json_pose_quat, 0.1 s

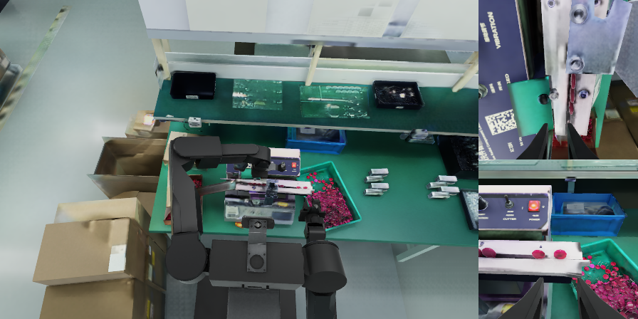R 334 -236 313, 96 3 -29, 2 -100 -1, 28. L 432 -9 340, 5 8 -100, -100 1 -5, 16. Camera -180 45 1502, 51 2 -86, 6 -100 1
{"right": {"position": [0.334, -0.236, 0.313], "rotation": [0.011, -0.803, -0.007, -0.596], "gripper": 0.028}, "left": {"position": [0.432, -0.009, 0.340], "rotation": [0.047, -0.703, 0.710, 0.009], "gripper": 0.016}}

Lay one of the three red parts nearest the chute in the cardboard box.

{"right": {"gripper": 0.029}, "left": {"position": [0.421, -0.003, 0.323], "rotation": [0.038, -0.702, 0.710, 0.038], "gripper": 0.017}}
